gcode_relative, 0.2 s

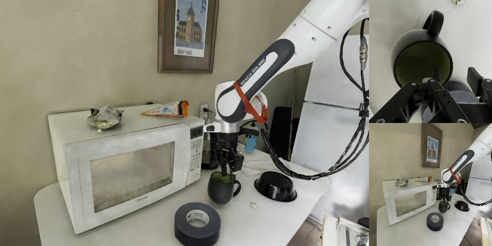R 442 -68 140, -18 7 -98, -90 39 19, 43. Camera 197 552 534, 57 -76 -29, -79 -61 5

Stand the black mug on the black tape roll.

G91 G1 X-1.1 Y0.3 Z-8.8 A0.0 B0.0 C0.0 S44.1
